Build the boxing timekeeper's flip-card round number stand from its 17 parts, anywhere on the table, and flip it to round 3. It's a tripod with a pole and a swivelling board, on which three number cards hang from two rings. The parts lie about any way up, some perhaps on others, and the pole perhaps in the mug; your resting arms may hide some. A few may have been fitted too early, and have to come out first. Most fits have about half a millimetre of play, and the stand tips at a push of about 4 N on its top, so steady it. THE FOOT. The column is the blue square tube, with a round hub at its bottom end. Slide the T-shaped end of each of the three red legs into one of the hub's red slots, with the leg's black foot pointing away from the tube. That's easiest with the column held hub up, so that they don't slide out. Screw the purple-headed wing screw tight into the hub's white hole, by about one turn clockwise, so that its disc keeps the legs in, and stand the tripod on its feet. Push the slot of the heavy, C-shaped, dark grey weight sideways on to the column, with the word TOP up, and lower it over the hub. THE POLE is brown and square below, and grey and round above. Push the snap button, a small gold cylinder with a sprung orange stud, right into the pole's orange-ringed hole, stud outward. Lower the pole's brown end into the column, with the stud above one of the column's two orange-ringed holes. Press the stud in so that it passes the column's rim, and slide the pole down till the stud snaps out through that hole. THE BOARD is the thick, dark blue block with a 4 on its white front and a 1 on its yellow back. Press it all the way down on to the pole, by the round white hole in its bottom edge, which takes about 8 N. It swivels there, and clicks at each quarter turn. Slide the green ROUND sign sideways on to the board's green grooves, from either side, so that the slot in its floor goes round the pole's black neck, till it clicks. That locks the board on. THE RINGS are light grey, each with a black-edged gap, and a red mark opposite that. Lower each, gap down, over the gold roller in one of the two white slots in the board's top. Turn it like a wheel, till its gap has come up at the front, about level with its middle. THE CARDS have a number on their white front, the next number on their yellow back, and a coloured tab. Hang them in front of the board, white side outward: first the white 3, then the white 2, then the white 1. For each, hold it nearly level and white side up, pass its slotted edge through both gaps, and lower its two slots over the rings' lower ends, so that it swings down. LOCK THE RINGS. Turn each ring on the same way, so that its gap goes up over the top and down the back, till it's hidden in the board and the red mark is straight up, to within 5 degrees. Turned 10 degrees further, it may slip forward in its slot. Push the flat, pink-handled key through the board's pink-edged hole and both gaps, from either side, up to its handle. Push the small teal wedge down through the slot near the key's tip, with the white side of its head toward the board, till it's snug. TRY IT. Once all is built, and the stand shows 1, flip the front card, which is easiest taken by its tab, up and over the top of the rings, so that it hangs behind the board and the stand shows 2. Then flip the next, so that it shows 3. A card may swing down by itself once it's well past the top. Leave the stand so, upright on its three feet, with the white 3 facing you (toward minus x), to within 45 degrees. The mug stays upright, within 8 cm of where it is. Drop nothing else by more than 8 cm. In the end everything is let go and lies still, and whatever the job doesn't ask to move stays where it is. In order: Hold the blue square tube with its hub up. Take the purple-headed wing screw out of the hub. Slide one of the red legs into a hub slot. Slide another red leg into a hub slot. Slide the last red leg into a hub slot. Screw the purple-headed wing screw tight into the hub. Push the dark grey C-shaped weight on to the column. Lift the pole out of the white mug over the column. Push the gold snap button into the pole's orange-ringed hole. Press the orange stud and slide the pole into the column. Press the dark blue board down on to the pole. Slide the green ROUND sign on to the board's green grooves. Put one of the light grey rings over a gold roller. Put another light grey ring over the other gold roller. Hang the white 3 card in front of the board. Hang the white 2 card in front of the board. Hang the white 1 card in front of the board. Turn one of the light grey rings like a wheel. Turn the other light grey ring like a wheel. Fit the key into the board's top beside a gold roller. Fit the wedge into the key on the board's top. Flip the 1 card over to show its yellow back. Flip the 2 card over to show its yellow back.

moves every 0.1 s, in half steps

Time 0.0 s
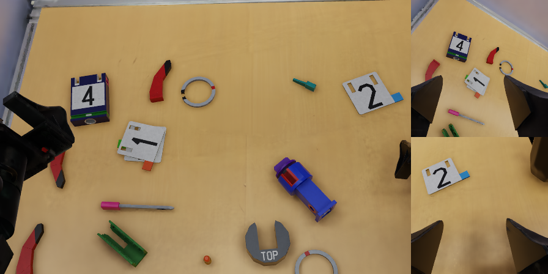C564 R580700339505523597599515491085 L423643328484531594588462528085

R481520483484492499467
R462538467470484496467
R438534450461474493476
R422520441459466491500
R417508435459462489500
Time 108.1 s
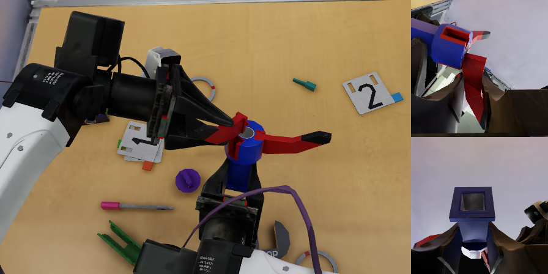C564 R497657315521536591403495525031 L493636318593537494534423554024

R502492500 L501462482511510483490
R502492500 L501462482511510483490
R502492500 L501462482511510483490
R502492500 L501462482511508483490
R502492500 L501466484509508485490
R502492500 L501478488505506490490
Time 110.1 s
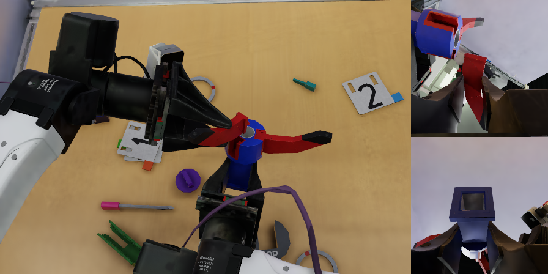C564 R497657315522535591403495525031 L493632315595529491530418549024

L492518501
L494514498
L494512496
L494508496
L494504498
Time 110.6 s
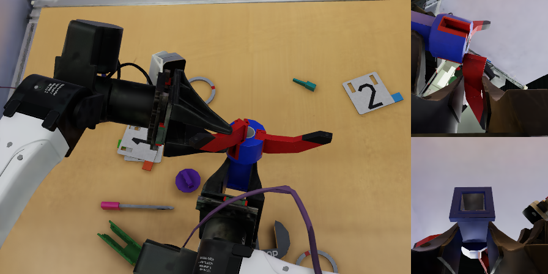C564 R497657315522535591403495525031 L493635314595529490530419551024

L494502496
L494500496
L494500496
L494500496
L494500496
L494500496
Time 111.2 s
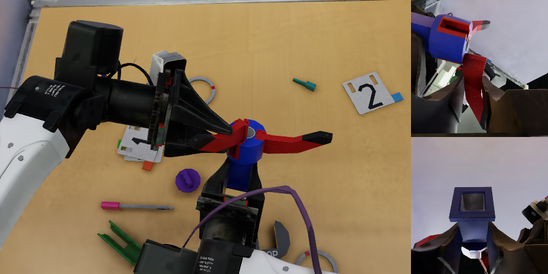C564 R497657315522535591403495525031 L493635314595529490530418550024

L494500496
L494502498
L496502500
L496502500
L498502502
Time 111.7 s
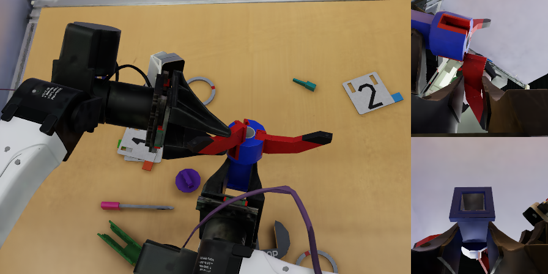C564 R497657315522535591403495525031 L492635314595529491530418549024

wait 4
L502496502
L506492502500500502490
L502492504
L500494504
L500496506
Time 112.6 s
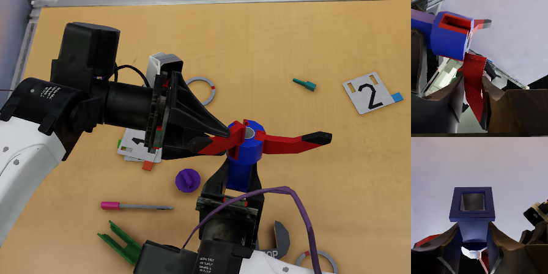C564 R497657315521535591403495525031 L492635313595530491530419550024

L503496508
L507498508
L510498505
L510498503
L510498501
L508498501
L504498504
L500498504
L500500504
L504500502
L506502500
L506502500
L506502500
L506502500
L506502500
L506502502
L504502502
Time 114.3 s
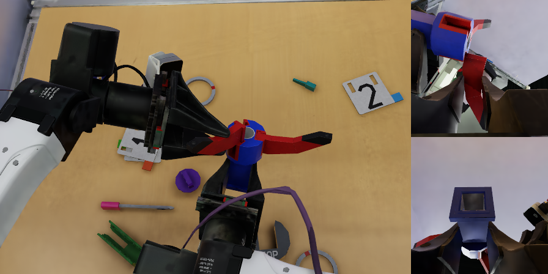C564 R497656315521535591403495525031 L492635313595530492530418549024

L502502504
hold
R498504500 L502496502
R498504500 L502496502
R498504500 L502496502
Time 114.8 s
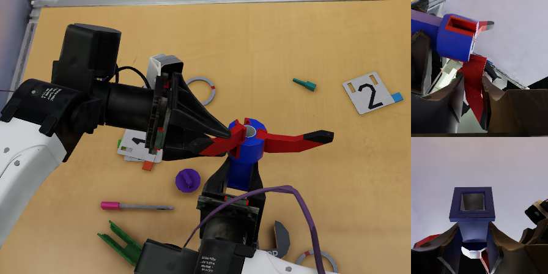C564 R497656315521535591403494525031 L492636313595531492531419550024

R498504500 L500496504
R498504500 L500498502
R498504500 L500496502
R498504500 L502496502
R498504500 L500504500
R498504500 L500512498502500502490
R498504500 L498518496
R498504498 L497524492498500504490
R498504498 L496522494
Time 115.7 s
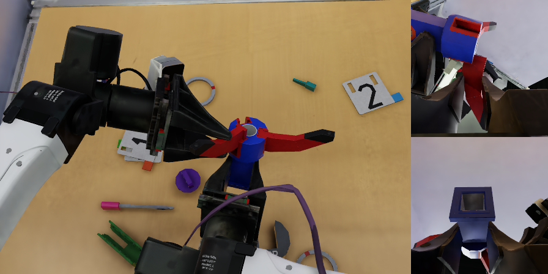C564 R498656315522535591403494525031 L492637313595531491531419550024

R498504500 L495522492
L495522492
L495524490
L495524490500498504490
L495526490
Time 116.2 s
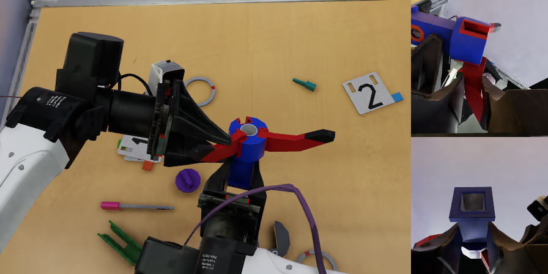C564 R498656315522535591403494525031 L492639313595531492531419550024

L495524490498498506490
L496520494496498506490
L498516494496498504490
L498514494496498504490
L498514494496498504490
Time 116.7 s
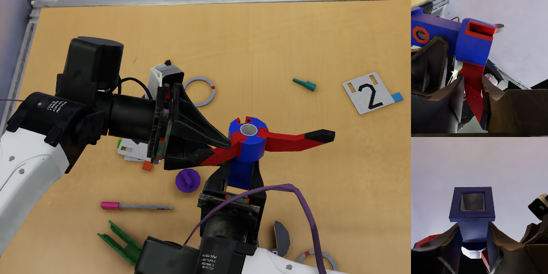C564 R498656315522535591403493525031 L492640312595531492531419549024

L496512496496498504490
L496512496496498504490
L498510496496498504490
L498510496494500504490
L498510496494500504490
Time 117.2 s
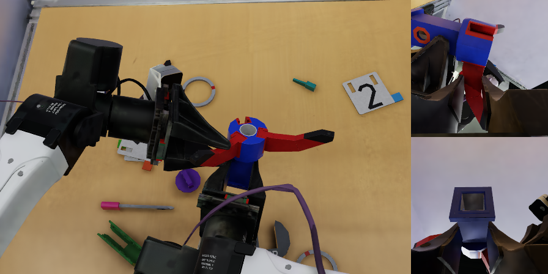C564 R498656316522535591403494525031 L492641312595532493531418549024

L498508496494500502490
L500508496494500502490
L500508496
L500506496
L498506498
L500504498
L500504498
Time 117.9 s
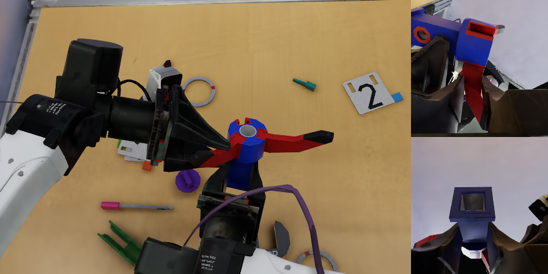C564 R497657315521535591403494525031 L491641312594532493531419550024

L500504498
R502496500
R502496500
R502496500
R502496500 L500502498498502500518
R502496500 L500502498498500500518
R500496500 L500500500500500500515
R500494500 L503490508510502495500
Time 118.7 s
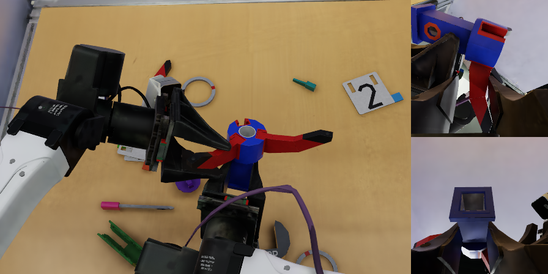C564 R498657315522536591403496525031 L491644311593534491533423555041

R500494500 L503486510510502495500
R500494500 L505486508510502495500
R500494500 L505486508510502495500
R500494500 L484484501508504495500
R500494500 L462482495506506498500
R500496500 L441478490504506500506
L427476487502506500506
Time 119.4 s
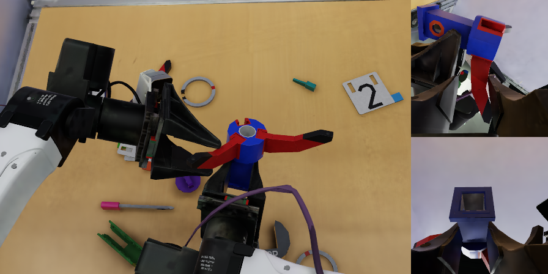C564 R498657315522535591403496525031 L488643311593536492535421551042

L418486500511504507505
L413496514519504517500
L407522554536502534500
L402548587552498551500
L409570608560498564500
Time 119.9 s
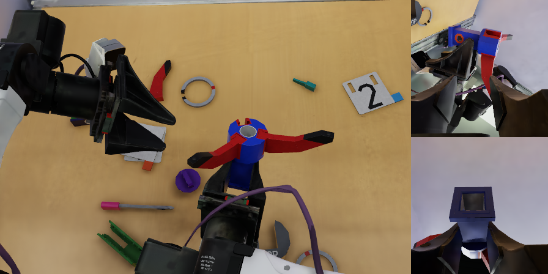C564 R498657315522535591403495525031 L470644324586551503546419535046

L416580620563496570500
L428584623563500574500
L435586631563502576500
L439586636561502578500
L443586640560504580500
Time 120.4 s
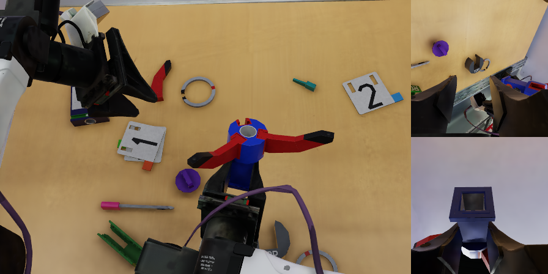C564 R498657315522535591403495525031 L458661345559577524578438510046

L453584637556506580500
L455582637551506579500
L459582635547506575500
L461582635545504573500
L469584628539504566500
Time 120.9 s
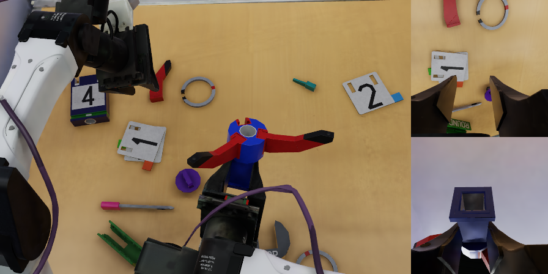C564 R498657315522535591403495525031 L453681365524589539597477493046

L478584624534504560500
L487576605527502544500
L494570589522502531500
L498550560517500517500
L499534544513498509500
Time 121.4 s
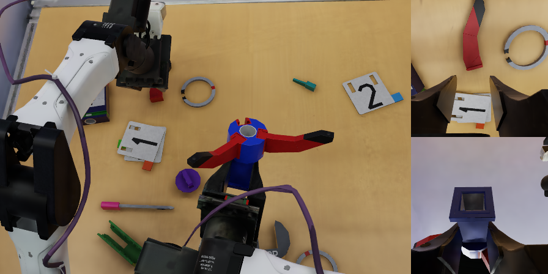C564 R498657315522535591403495525031 L452700377507590544599499487046

L502510532512498503500
L501498522510498501500
L501494516508498501500
L501494512506498502500
L501496510506498502500
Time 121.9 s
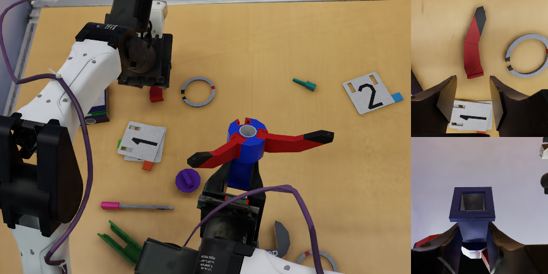C564 R498657315522535591403495525031 L452701379506589546599499487046

L501496510506498502500
L501496510506498502500
L500498506
hold
hold
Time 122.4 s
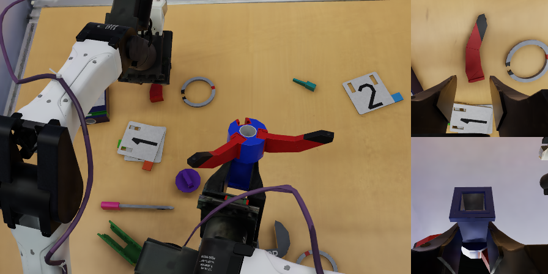C564 R498657315522535591403495525031 L452701381505587549599501488046

L500502496
L500502496
L500502496
hold
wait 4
L499512508504498496500
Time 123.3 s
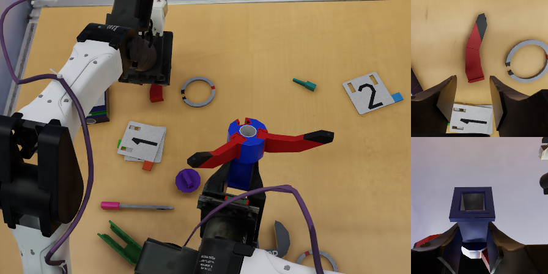C564 R498657315522535591403495525031 L452701381505587548599501488046

L497524518505498492500
L496526522507496489500
L496524524507496491500
L497526522506498494500
L495532516
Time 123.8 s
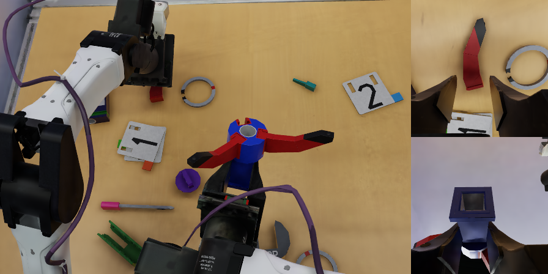C564 R498657315522535591403495525031 L453704383506586551599500488046

L493532513498498496500
L493532511
L493530511
L493526511
L491522513500496496500
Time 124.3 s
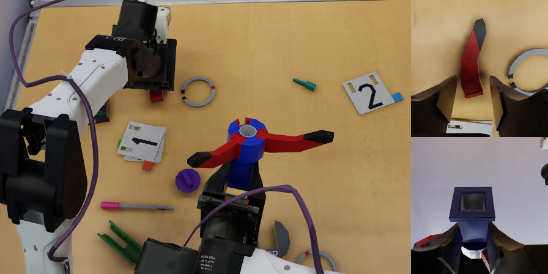C564 R498657315522535591403495525031 L453709383506586550599500488046

L491518511
L491518509
L491514509
L491512509
L491510509
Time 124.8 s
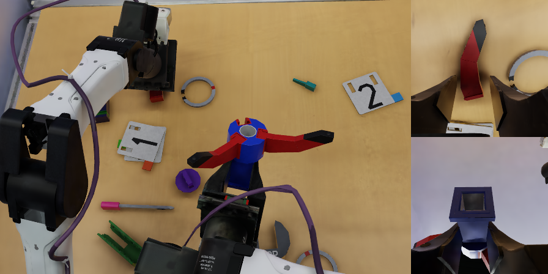C564 R498657315522535591403495525031 L453710383506586550599500488046

L491510509
L490510507
L494504506
L498498506
L502496504
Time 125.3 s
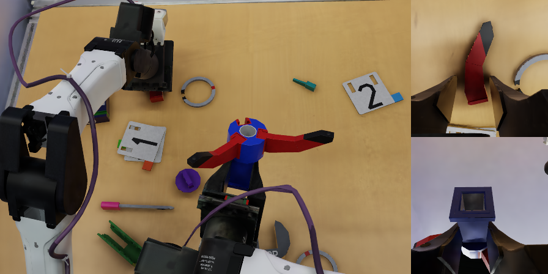C564 R498657315522535591403495525031 L452711384507587549599498490046

L504496504
L502496502
L502496502
L502496502
L502496502
L502496502
L502496502
L502496502
L502496502500502500464
L502496502500502500464
L500496502500502500474
L500498500500500502486
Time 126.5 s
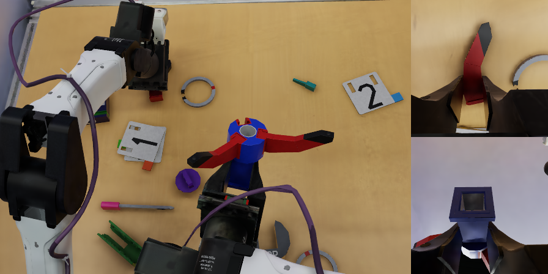C564 R498657315522535591403495525031 L452711384507587550599498489026

L500498500500500502486
L500498500500500502486
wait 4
L497482486494498500490
L492466474488494501490
L503440456480474497490
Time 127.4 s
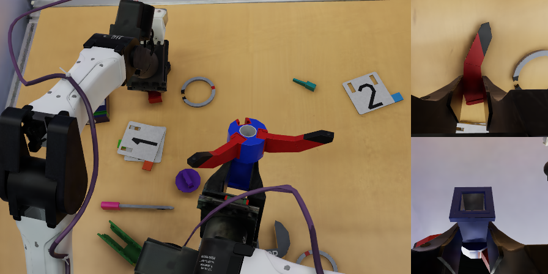C564 R498657315522535591403495525031 L452710382506589546600498490026

L514418445478454496490
L529414428476422494490
L542422411476400494490
L553444396480386497490
L553458392486380503490
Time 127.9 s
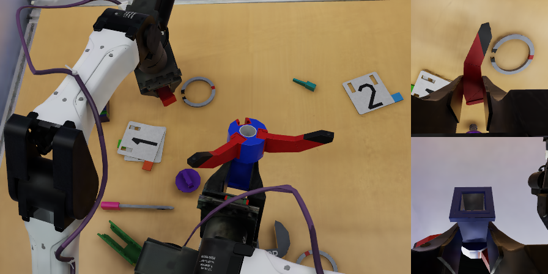C564 R498657315522535591403495525031 L460699372492594533594496535026

L547472397497380510490
L544476405507380516490
L542490415519392519490
L541504419525402520490
L528528436523428518490
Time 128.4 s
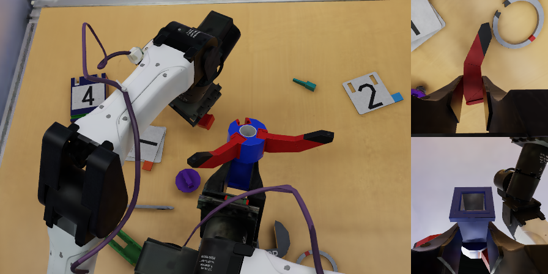C564 R498657315522535591403495525031 L475700356470592525559497581026

L514552443517450517490
L489558461509472515490
L479554479505486514490
L471538492503492512490
L469530492501496514490
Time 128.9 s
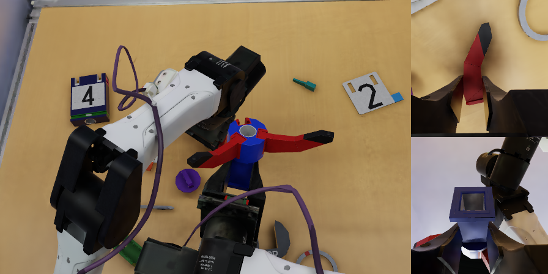C564 R498657315522535591403495525031 L479709350465591524548496587026

L469522490499496514490
L467520486497496514490
L469516486497496514490
L469514486497498514490
L467514484497498514490
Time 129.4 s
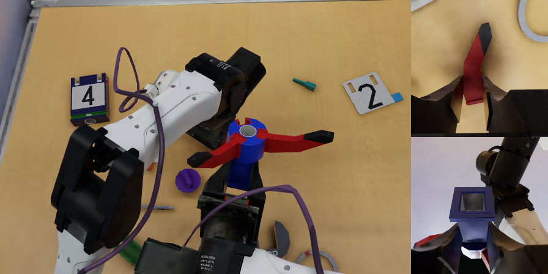C564 R498657315522535591403495525031 L479710350465590524548495588026

L467514484497498514490
L471510486497498512490
L481504487497498508490
L487502489496498504490
L487502489496498504490
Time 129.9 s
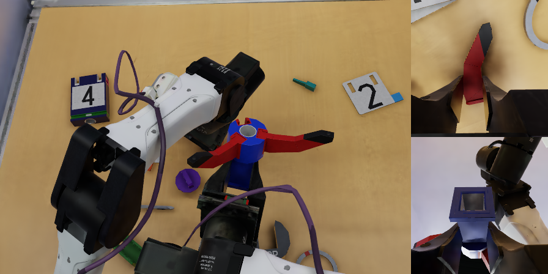C564 R498657315522535591403495525031 L477711350461589524547497588026

L487502489496500504490
L487502491496500504490
L489502491494500504490
L491502493494500504490
L491502493494500504490
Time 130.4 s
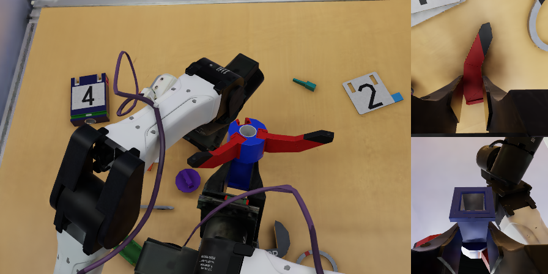C564 R498657315522535591403495525031 L476711349460588523547498588026

L496502494
L500502500
hold
hold
R523494488507502489490 L502502502500502500518
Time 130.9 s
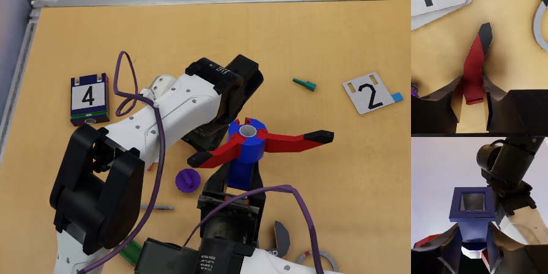C564 R498657315522535591403495525031 L475711348458588522547500588027

R548488475515506481490 L502502502500500498518
R572488463520506471490 L507482491496500500516
R589486456525504460490 L517462485496500500500
R582484460523500460490 L523440478492510499500
R566482471520498467490 L528424476490520495500
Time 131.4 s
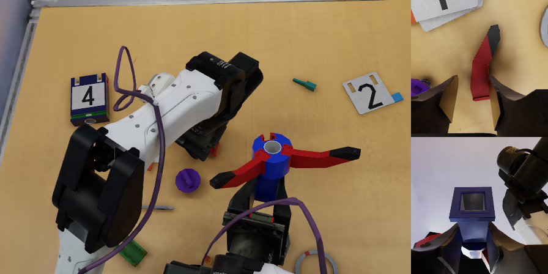C564 R508658310528528592404504528031 L473708346455587518547506588043

R541480481516496477490 L498418468473546490500
R525482488515496481490 L473412460459574485500
R513484491513496483490 L455412459450590477500
R510486493511498483490 L441408464450598473500
R510488493511498483490 L440422468452602469500
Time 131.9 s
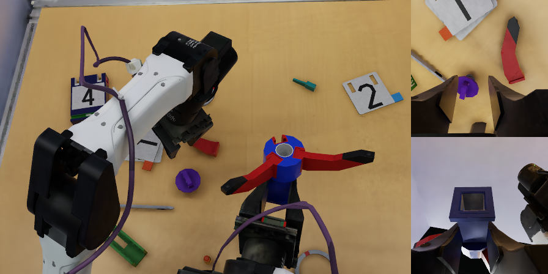C564 R511657309528525593404505528031 L464697341464593509577524560043

R510488493511498483490 L450438465452606469500
R506490496509496483490 L460452469454610465500
R504496496505498486490 L464454474459610461500
R502500498503498490490 L471454484465612456500
L475450492473610452500
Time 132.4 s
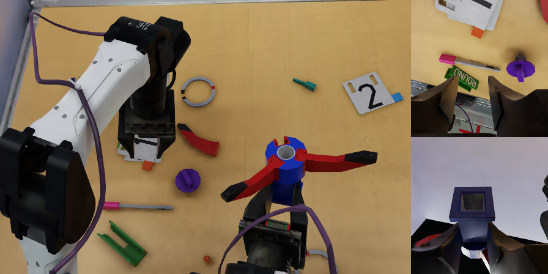C564 R512656308529519594404510527031 L451692336478597492598522499043

L484452501480612447500
L491452511486610443500
L501454522494610438500
L508458528498610436500
L518468531502608434500
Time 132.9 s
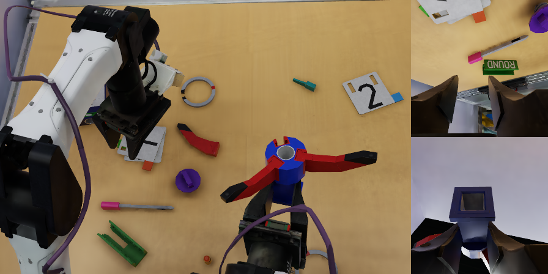C564 R512656308529519594404511527031 L444688336497599484581493442043

L524478532504608434500
L536490536507608431500
L545500539511606431500
L561506542517604429500
L571504547521602426500
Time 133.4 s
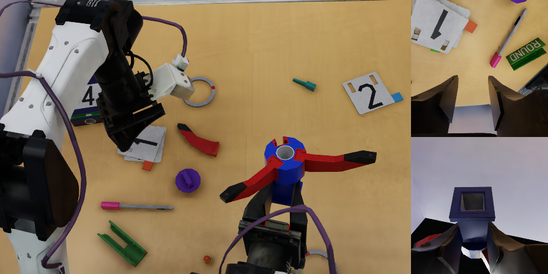C564 R512656308529519594404511527031 L445688341516596478529474408043

L590504552529600426500
L606504555535600423500
L624512552539594425500
L640516557545588425500
L644528550542568435500
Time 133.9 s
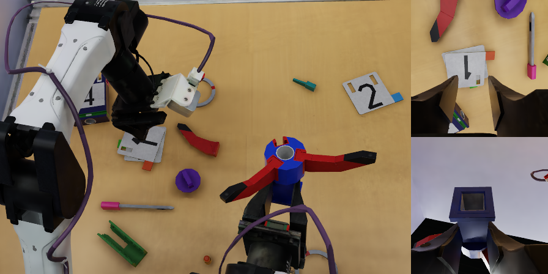C564 R512656308528519594404510527031 L456693348535591476471486405043

L647536534534552446500
L619542510519532461500
L590542496508518473500
L564524500504508478500
L550506505505504480500
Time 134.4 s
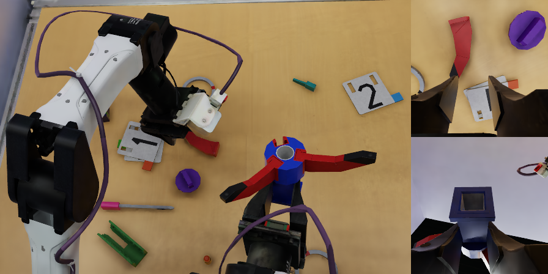C564 R512656308528519594404510527031 L467701348539588474455494411043

L547496507507502480500
L546492505505502480500
L544492503505502480500
L544488503505502480500
L542490501503502482500
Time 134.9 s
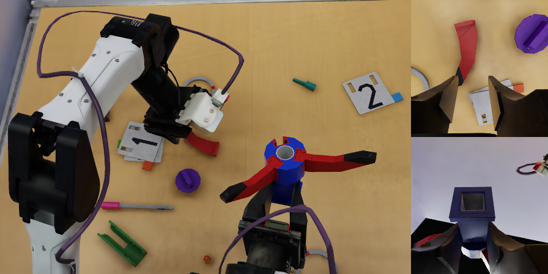C564 R512656308528519594404510527031 L470702349542587475454497411043

L532488500503502484500
L522488499501500488500
L510490499502500494500
L502490500
L498490502
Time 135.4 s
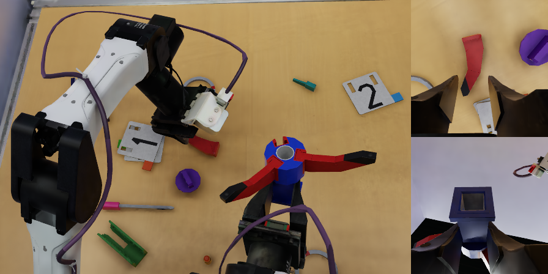C564 R512656308528519594404510527031 L473702349547585475454500411043

L496490502
L496490500
L496490500
L496490500
L496492500
L496494500
L496498500
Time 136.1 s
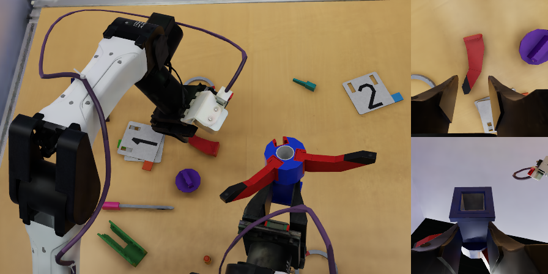C564 R512656308528519594404510527031 L474701349548585476454501411043

hold
hold
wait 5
L510518501502504500500
L518530501504508500500
L522536501504508500500
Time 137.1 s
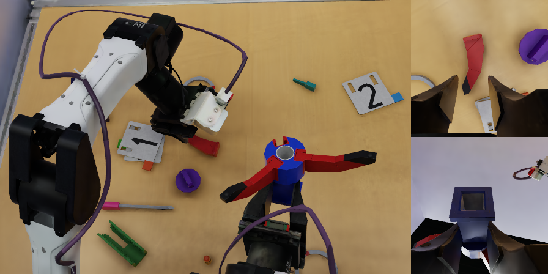C564 R512656308528519594404510527031 L474701349547585476452502412043

L524544496502508502500
L522546497
L516548497
L510546497
L508544495
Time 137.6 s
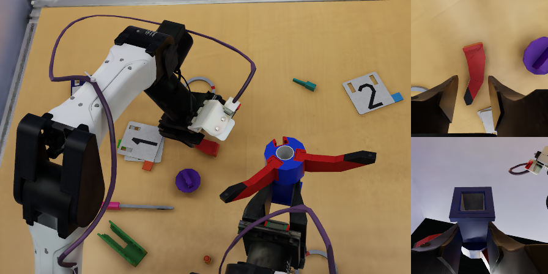C564 R512656308528519594404510527031 L476705348546585476450503414043

L508542495496500502500
L507542491494500502500
L509542489492500503500
L507542487492498503500
L505540490492498503500
